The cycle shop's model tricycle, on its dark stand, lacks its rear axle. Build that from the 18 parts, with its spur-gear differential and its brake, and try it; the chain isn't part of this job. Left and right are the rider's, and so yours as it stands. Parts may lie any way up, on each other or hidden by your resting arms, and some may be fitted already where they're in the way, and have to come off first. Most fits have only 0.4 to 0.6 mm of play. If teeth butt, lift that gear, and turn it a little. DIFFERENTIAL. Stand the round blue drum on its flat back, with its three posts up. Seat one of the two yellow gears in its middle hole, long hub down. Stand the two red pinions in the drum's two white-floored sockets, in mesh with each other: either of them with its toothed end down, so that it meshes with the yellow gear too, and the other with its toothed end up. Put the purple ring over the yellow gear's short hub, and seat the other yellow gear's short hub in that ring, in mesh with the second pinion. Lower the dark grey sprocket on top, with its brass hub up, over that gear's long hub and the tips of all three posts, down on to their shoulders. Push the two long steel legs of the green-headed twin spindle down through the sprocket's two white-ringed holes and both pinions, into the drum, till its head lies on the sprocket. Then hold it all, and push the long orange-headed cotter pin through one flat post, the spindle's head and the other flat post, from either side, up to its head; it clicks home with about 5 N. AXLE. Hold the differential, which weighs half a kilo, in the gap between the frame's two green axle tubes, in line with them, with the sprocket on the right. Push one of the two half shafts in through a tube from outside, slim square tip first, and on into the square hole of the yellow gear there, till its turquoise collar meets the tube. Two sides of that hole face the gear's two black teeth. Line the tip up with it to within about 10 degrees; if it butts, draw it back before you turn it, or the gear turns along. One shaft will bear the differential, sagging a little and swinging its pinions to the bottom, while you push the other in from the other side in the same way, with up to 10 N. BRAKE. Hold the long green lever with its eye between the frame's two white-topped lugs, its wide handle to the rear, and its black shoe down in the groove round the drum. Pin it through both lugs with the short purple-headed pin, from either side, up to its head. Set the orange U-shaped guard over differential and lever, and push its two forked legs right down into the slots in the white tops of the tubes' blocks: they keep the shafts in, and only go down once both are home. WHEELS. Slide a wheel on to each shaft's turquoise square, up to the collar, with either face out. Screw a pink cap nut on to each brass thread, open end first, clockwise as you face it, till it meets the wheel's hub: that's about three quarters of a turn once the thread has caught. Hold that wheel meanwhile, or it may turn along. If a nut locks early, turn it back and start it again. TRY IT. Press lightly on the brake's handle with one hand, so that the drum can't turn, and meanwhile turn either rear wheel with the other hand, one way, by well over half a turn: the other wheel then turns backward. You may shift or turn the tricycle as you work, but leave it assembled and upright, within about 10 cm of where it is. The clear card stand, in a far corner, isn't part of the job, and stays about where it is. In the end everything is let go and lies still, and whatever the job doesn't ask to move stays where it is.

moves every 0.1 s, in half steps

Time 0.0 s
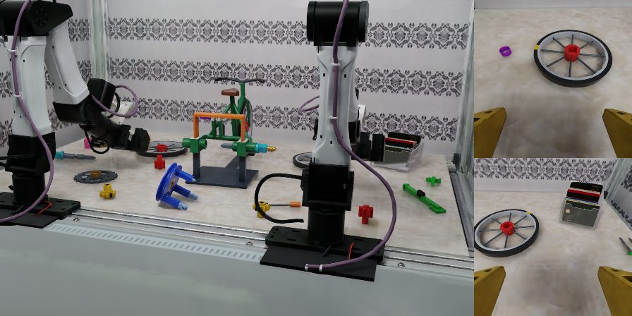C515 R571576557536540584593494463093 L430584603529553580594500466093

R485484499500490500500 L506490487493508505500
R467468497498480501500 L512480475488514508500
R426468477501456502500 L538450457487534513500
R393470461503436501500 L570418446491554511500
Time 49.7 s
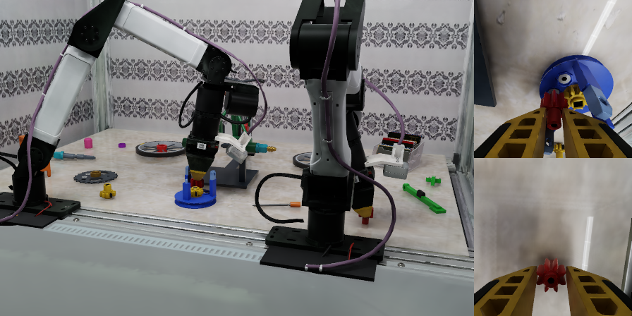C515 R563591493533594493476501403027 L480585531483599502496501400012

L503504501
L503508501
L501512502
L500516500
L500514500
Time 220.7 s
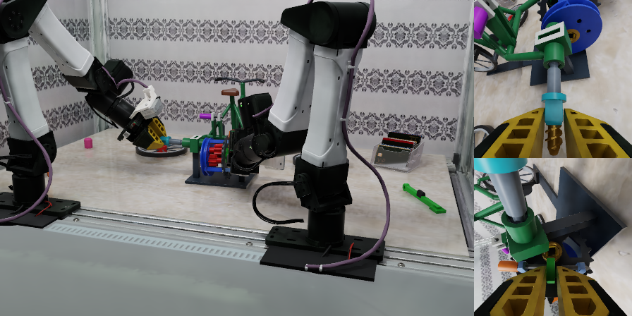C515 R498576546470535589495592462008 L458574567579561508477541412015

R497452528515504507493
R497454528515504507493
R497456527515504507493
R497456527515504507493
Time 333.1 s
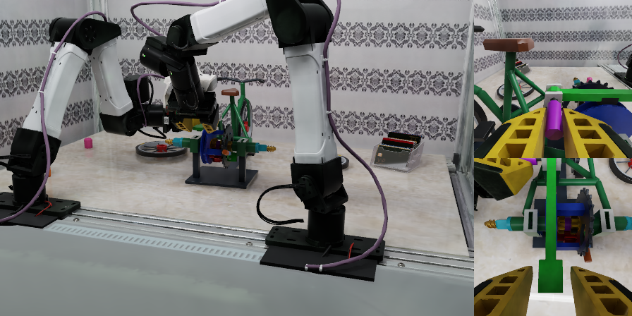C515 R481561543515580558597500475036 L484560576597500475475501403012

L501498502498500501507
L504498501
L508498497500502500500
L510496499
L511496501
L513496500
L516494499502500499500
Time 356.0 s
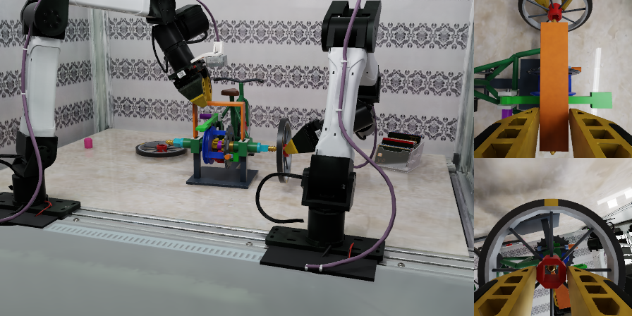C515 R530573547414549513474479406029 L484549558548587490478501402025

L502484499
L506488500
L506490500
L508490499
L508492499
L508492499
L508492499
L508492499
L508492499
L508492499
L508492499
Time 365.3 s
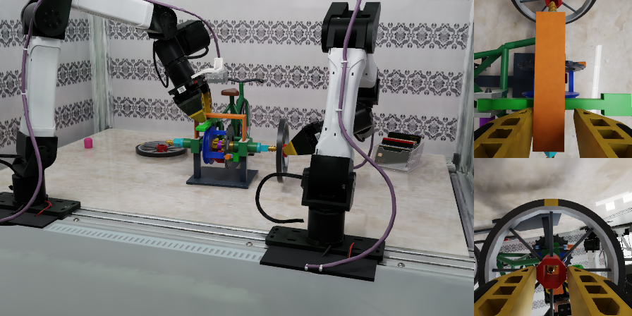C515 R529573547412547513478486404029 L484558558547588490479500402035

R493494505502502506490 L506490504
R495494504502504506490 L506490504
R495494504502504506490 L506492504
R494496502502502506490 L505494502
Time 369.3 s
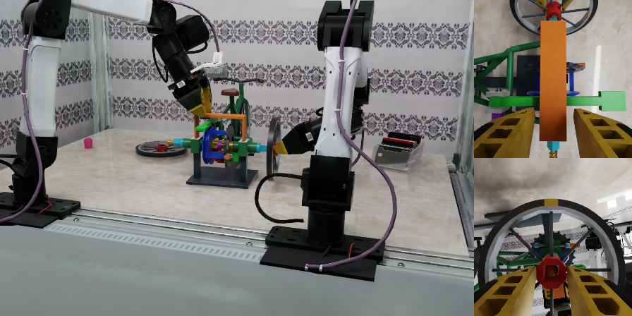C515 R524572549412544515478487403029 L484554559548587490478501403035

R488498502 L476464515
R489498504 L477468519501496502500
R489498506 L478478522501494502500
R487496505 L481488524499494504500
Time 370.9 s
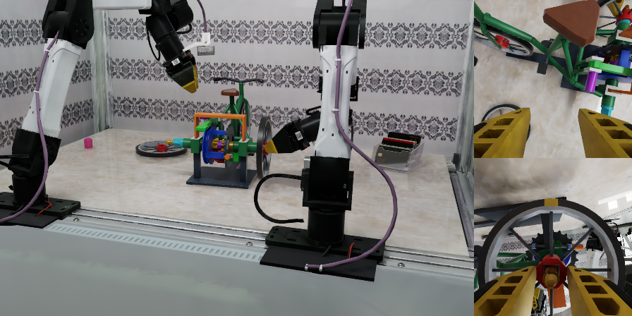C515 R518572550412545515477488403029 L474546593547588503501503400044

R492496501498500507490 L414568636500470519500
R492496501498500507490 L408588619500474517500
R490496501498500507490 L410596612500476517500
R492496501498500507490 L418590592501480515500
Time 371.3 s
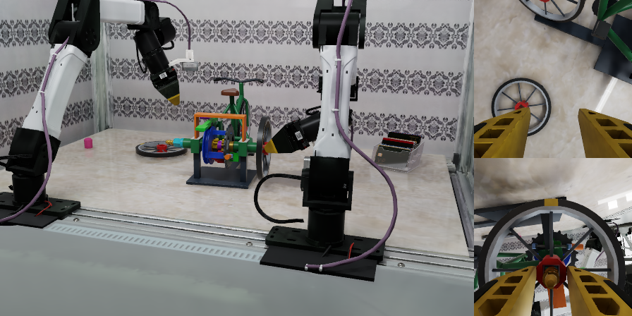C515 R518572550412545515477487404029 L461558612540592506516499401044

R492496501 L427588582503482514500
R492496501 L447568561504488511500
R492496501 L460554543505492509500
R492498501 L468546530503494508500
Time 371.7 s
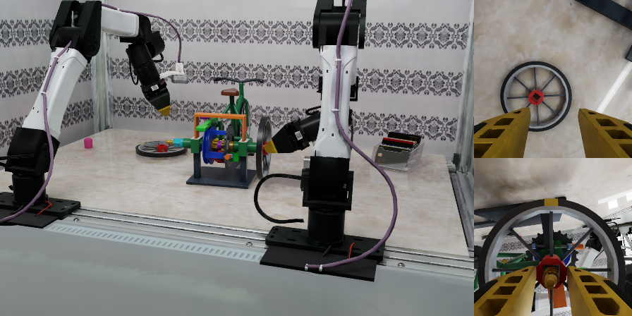C515 R518572550412545515477487404029 L453566620537592509523500403044

R494498500 L469544526503494508500
R494498500 L467546526501494508500
R494498500 L464550525501494508500
R494498500 L464550525499494511500
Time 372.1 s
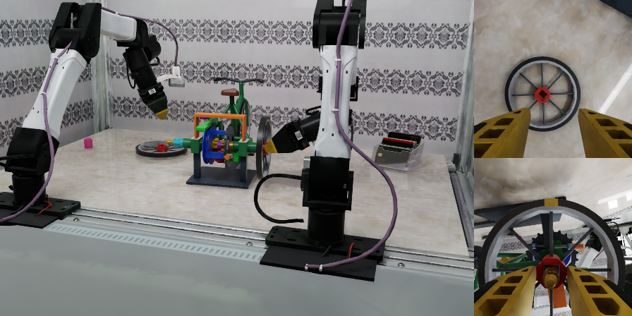C515 R518572550412545515477487404029 L451569624537593510525500403044

R494498500 L464550523499494511500
R494498500 L465550523501494508500
R494498500 L466548524501494508500
R494498500 L470548523503494508500
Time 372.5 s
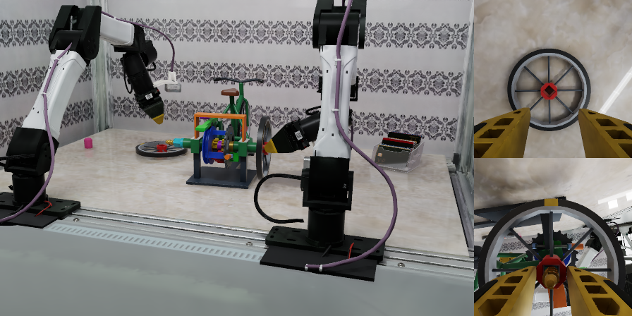C515 R518572550412545515477487404029 L448573626536593510527500404044

R494498500 L474554522501494508500
R494498500 L483558512501496508500
R494498500 L489560506499498509500
R494498500 L488552502499498509500
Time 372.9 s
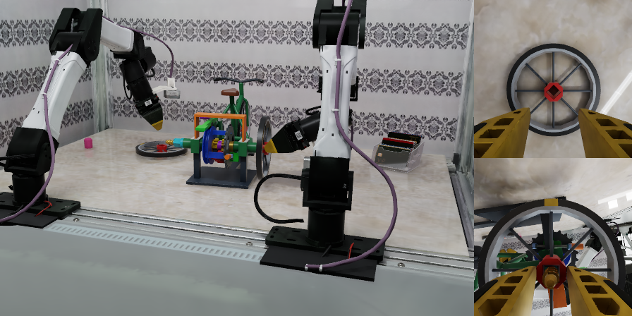C515 R518572550412545515477487404029 L447578628535593511528500404044

R494498500 L491540503499498509500
R494498500 L490530501500498506500
R494498500 L490528501500498506500
R494498500 L490526501498498507500
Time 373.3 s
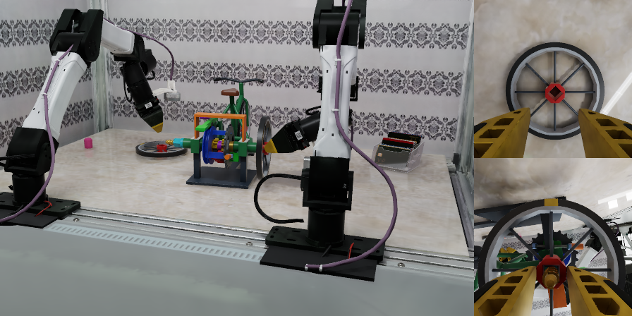C515 R518572550412545515477487404029 L447579628535593511528501404044

R494498500 L489526499498498507500
R494498500 L489522499498498507500
R494498500 L493518498
R494498500 L496508499
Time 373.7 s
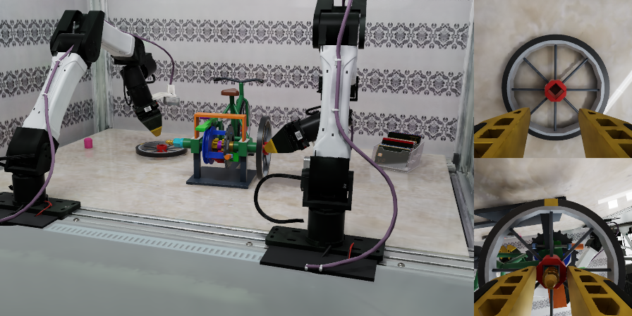C515 R518572550412545515477487404029 L445582628532594510529501404044

R494498500
R494498500
R494498500
R494498500
R496498501501500502514 L507516502
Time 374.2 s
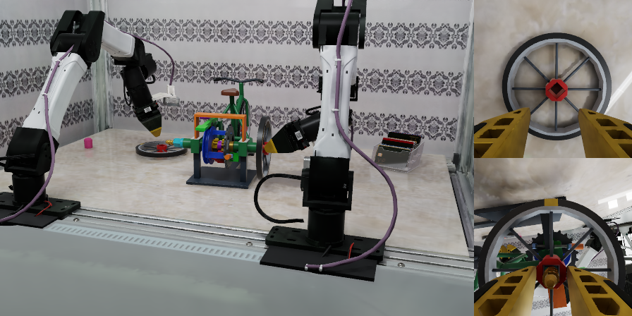C515 R518572550412545515477487404029 L445582628532594511529501404044

R498500501501500502507 L514528504502500499500
R500500500500500500506 L515534506
R504506499 L514534504
R506508498 L517524505
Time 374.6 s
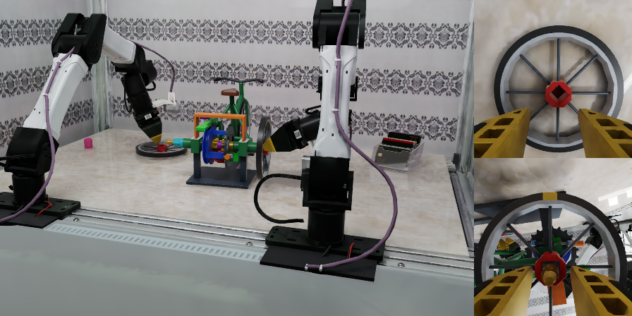C515 R518571550411543515477487404036 L445588629531594511529501404044

R506508498 L518518502
R506508498 L518516502
R506510498 L517516500
R506510498 L515518499497498499500
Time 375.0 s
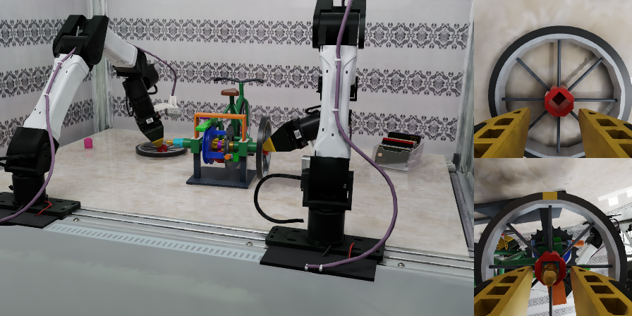C515 R518571550411543515477487404036 L446590629531594512528502404044

R506508498 L515518499
R506508498 L514512497
R506508498 L512504498
R506508498 L512496498
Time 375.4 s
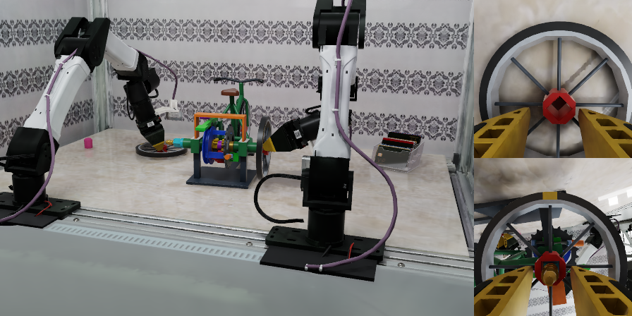C515 R518571550411543515477487404036 L447593629531594511529501404044

R506508498 L512496498
R504508499 L512496498
R504508499 L512496498
R504506499 L510496499
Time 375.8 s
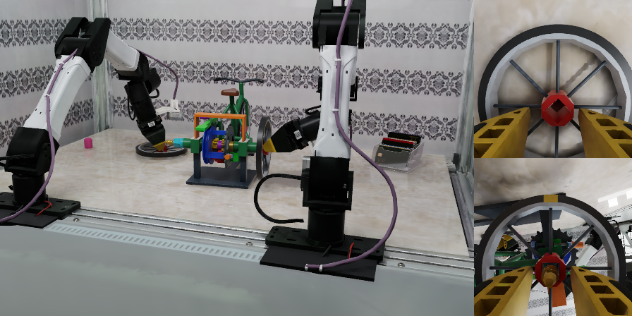C515 R518572550411544515477487404036 L448593629531594510529501404044

R502504499 L506496500
L503496501
L501496502
L501496502
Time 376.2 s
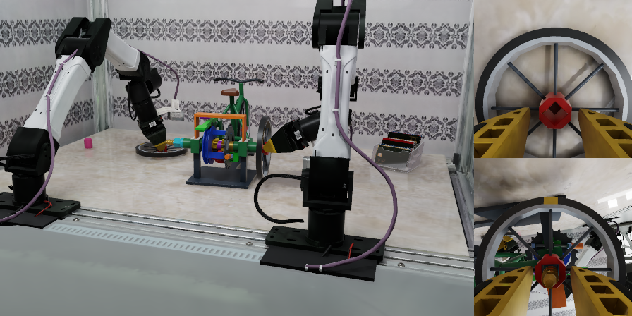C515 R518572550412545515477487404036 L448593628531594510529501404044

hold
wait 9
L501498502502502499460
L501498502502502499460
L501498502502502499472
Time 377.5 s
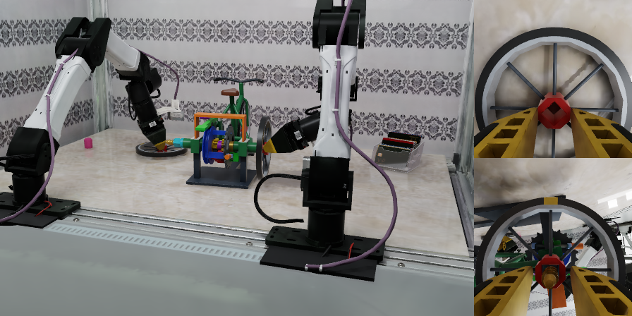C515 R518572550412545515477487404036 L448593628531594510529501404028

L501498502502502499472
L501498502502500499472
hold
hold
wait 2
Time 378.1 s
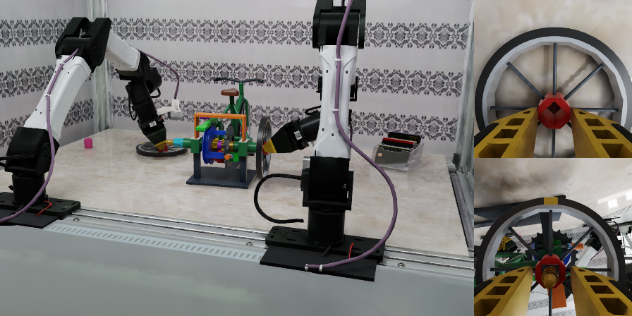C515 R518572550412545515477487404036 L448592629532594511529501404029

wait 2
R513498495 L498486494498500501490
R524494490 L497472491496500501490
R532492489 L499460490494500500490
R538488487 L501446489495498498490
R538482489501498502500 L499438485491494493490
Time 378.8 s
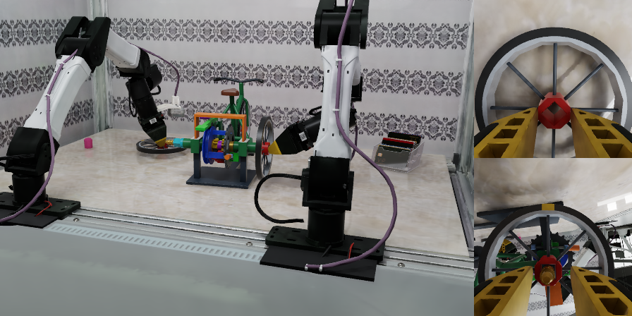C515 R521572548413547515478488403036 L449590629532594511529501404029

R537478489500496500500 L495440474484488491490
R530476490503492497500 L496438465480486486490
R525476487504490494500 L500432464480482484490
R520474485506488494500 L500430462478480480490
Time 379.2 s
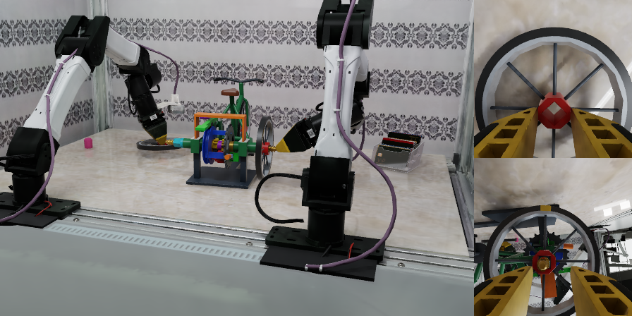C515 R525571546414550512481491402036 L449588625535594504533492406029

R518472485507488491500 L499428460476478479490
R516468486509488490500 L501420447467470471490
R514464487511486490500 L502416432456464464490
R513458487513486489500 L501406406440454455490
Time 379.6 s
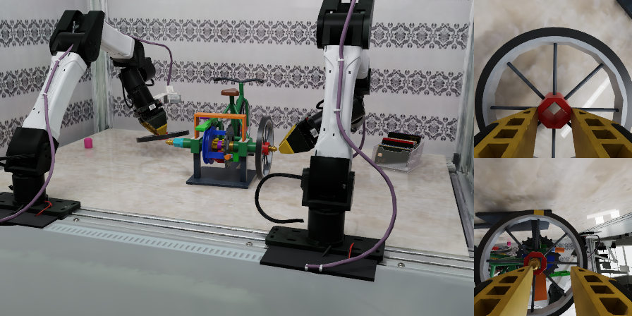C515 R526570543416554506488494401036 L450580620546589498543476413029

R513454487515486488500 L500400390427446449490
R511452483517484488500 L500404379418440441490
R512454481516482486500 L504408378415438438490
R514450472520476478500 L508426383414436435490
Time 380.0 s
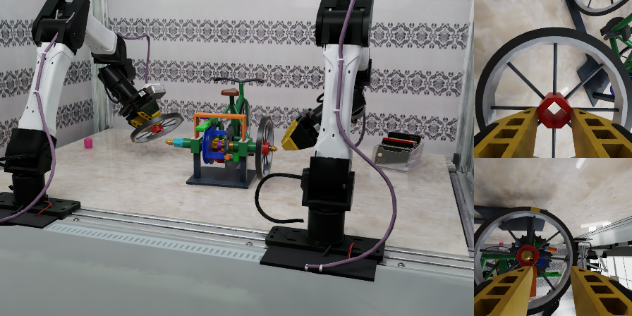C515 R527568541420561503496500400036 L448572602567572484554437445029

R518444466524470473500 L513440398418436433490
R517430456532458459500 L512460405422438434490
R513420451539448448500 L510470414427440436490
R489420455547438439500 L507472430438448443490
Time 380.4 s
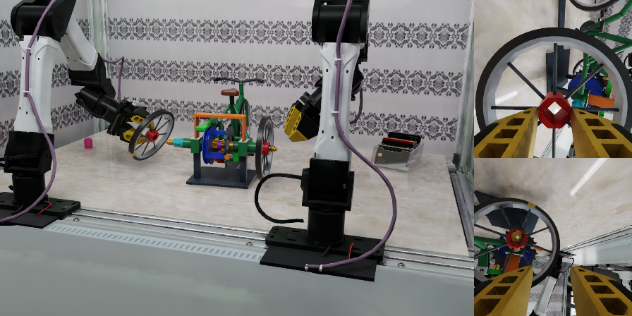C515 R529560535435576500518515403036 L448573581587547485546412496029

R470424462549434432500 L508470449450456447490
R430438482549432432500 L510462473465466453490
R405450501549434432500 L509462482475472458490
R381466529548440437500 L508460487481478464490
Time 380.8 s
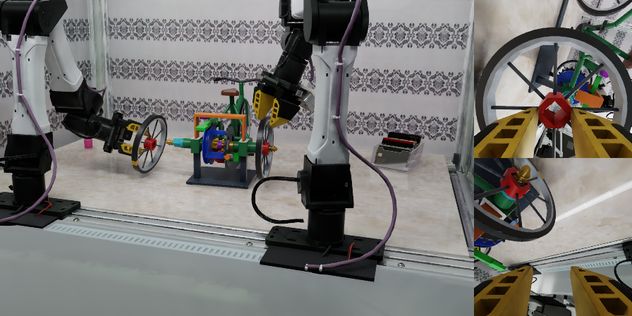C515 R513553529464593497563522425036 L448576571596529496529408526029

R373474555552450442500 L507462483484482467490
R369480573552460448500 L506462487488488472490
R364492585547466452500 L507462489494490477490
R376498583541472460500 L507464495500494481490
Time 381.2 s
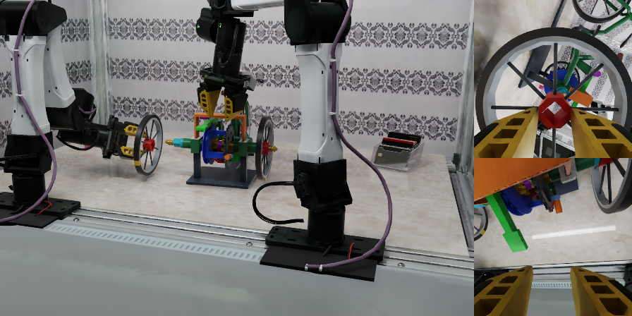C515 R488552533488599509588515454036 L448575568598519504516409538029

R387494577539476467500 L508472493499498485490
R420488564534484476500 L509480495501500489490
R442484554530488481500 L509484495501500491490
R466486542523494486500 L513488494500498494490
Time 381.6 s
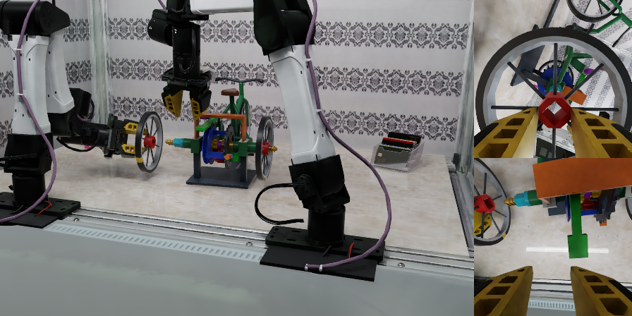C515 R473553540497598522594510467036 L449573567599515505511409541029

R474488534516494486500 L516490492
R474490528514494487500 L525492491
R471492525513492487500 L530496494501498497490
R472494522512490485500 L523498498
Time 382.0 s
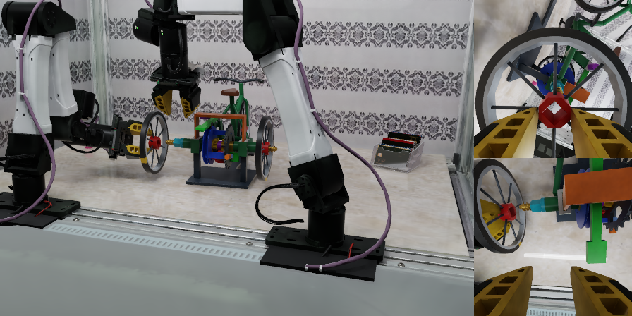C515 R468552542501596527595507471036 L453573564599514502511410542029

R472494522512490485500 L510496505
R470494523513490487500 L501494510506494498490
R470494523513488487500 L501494510506494498490
R481494519509492489500 L501498508504496501490
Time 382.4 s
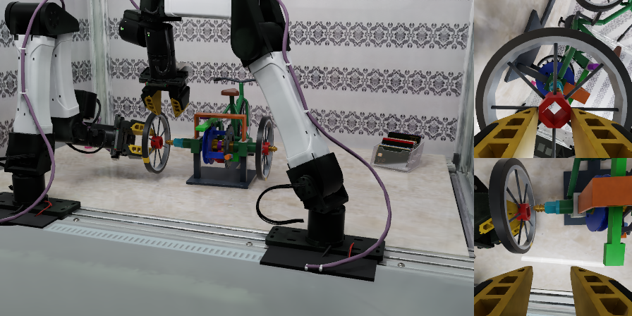C515 R462552544504595531597504475036 L453573564599513503511410542029

R491496518507494491500 L501498508
R503496514504496492500 L499498504
R505496513504496494500 L501498504
R503496514504496494500
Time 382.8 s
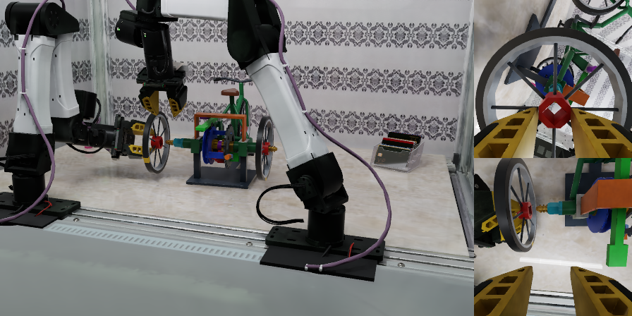C515 R462552544505595532597503476036 L453573565599514505510410542029

R501496515505496496500
R500496513
R501498508
R500500506
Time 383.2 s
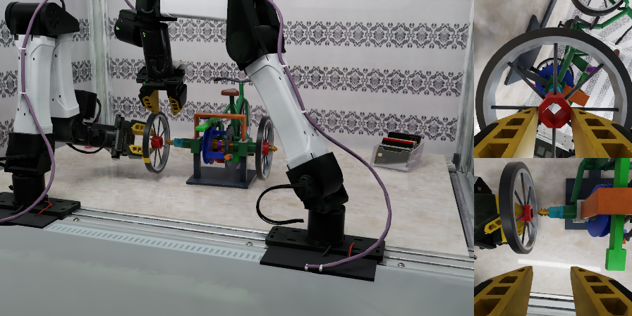C515 R462552545506594533598502478036 L453573565599514505510410542029

R501500504
hold
hold
hold
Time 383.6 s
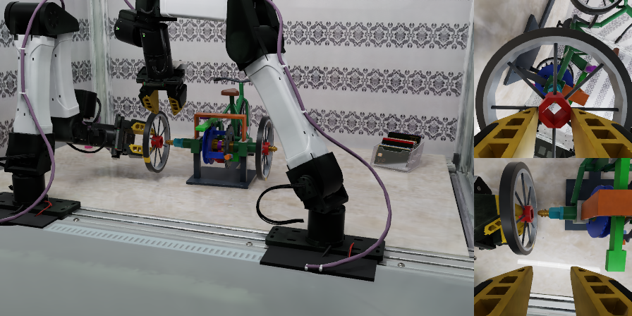C515 R462552545506594534598502479036 L454572565599513505510409541029

hold
hold
L503498501510500499490
L503496503520498497490
L505496502527498497490
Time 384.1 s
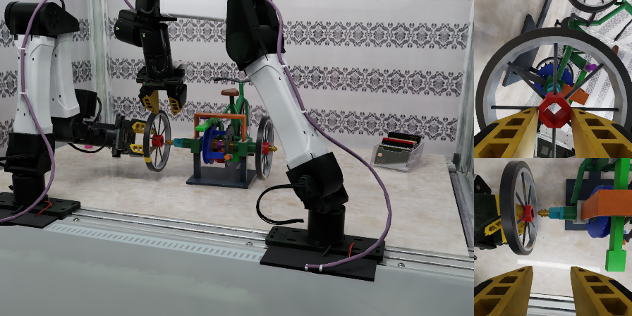C515 R462552545506594534598502479036 L454572565599513505510407536029

L505498502530498496490
L504504501527498497490
L504506501525498498490
L504504501520498497490
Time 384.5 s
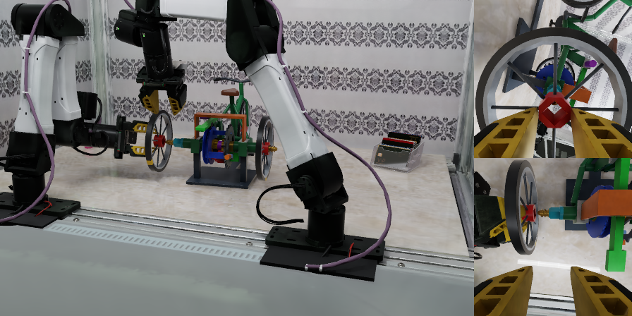C515 R462552545506594534598502479036 L455572565599511506509404526029

L504502501514498497490
L503502501508498499490
L502502499506498498490
L504502499
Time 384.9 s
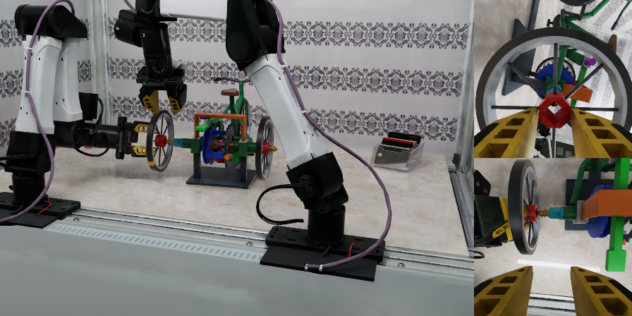C515 R462552545506594534598502479036 L456572565599510506509403522029

L504504499
L502504499
L498506501
L498506501
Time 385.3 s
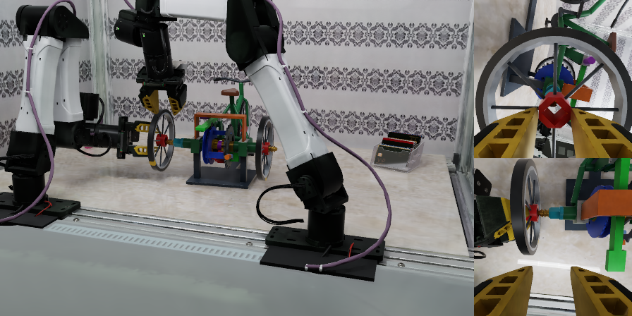C515 R462552545506594534598502479036 L456571565599510506509403521029

L498506501
L498506501
L498506501
hold
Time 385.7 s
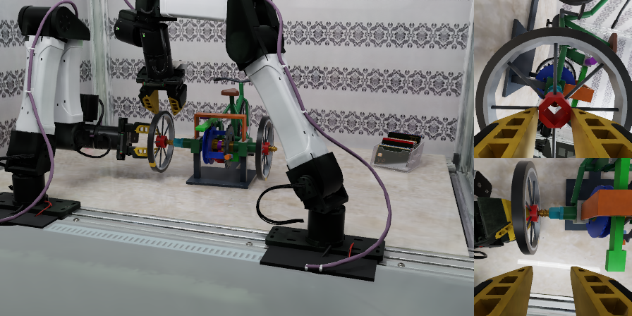C515 R462552545506594534598502479036 L456572565599510507508403521029

hold
hold
hold
hold
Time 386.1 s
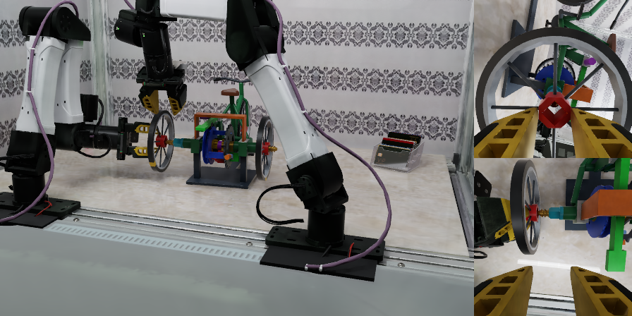C515 R462552545506594534598502479036 L456572565599510507508402521029

hold
L500502500
L503502501
L503502501
L504502501
L506500500
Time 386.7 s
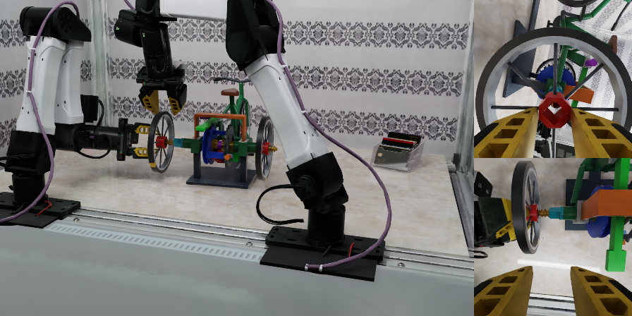C515 R462552545506594534598502479036 L456573565599510507508403522029

L508498499
L508498499
L508498499
L509498501
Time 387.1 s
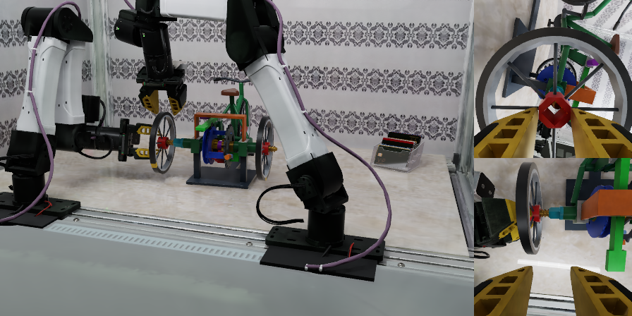C515 R462552545506594534598502479036 L457573564599510507508403522029

L509496501
L509496501
L511496501
L512496498
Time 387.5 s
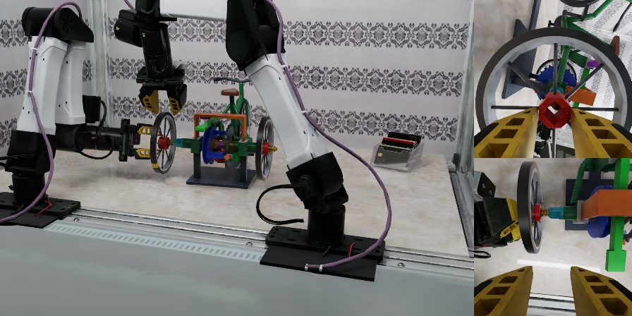C515 R462552545506594534598502479036 L458573565599510508508403523029

L514494497
L515494495
L519496493
L519494493
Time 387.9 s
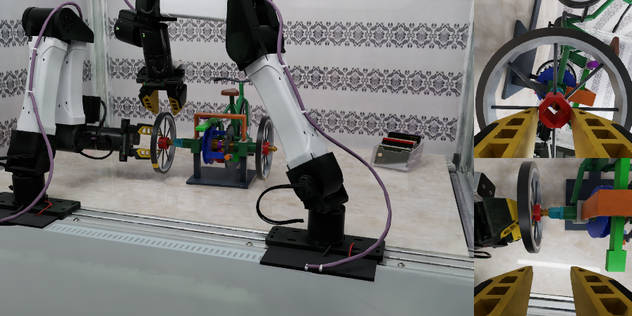C515 R462552545506594534598502479036 L458573565599510509508403523029

L517494494
L517496494504506499490
L517494494504506499490
L517494494504506499490
